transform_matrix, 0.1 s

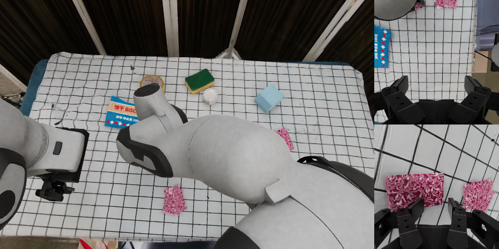R 396 61 25, -42 -13 -90, -85 -28 44, 40. L 325 251 305, -1 0 -100, -100 1 1, 85. Camera 241 -11 846, 36 1 -93, 5 -100 1
right matrix: 0.312 -0.853 -0.417 0.396 -0.950 -0.285 -0.129 0.061 -0.009 0.437 -0.900 0.025; gripper: 0.040
left matrix: -0.008 -1.000 -0.014 0.325 -1.000 0.008 -0.004 0.251 0.005 0.014 -1.000 0.305; gripper: 0.085

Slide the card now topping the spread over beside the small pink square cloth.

right matrix: 0.386 -0.831 -0.400 0.392 -0.922 -0.347 -0.170 0.034 0.002 0.434 -0.901 0.024
